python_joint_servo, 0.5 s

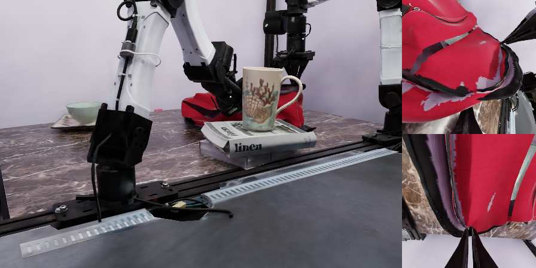R joints 28 97 86 -79 5 -74, 283 -284 148, 3 -6 -100, 99 15 2, 8. L joints -57 116 65 19 15 -35, 253 -79 82, 21 -84 -50, -59 -52 61, 0. Camera -552 563 269, 83 -49 -25, -51 -86 -1
right.servo_j([0.487, 1.692, 1.502, -1.376, 0.084, -1.286])
right.gripper.move(0.008)
left.servo_j([-1.001, 2.025, 1.143, 0.333, 0.270, -0.619])
left.gripper.move(0.000)

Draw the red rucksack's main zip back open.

right.servo_j([0.481, 1.682, 1.484, -1.354, 0.030, -1.305])
right.gripper.move(0.000)
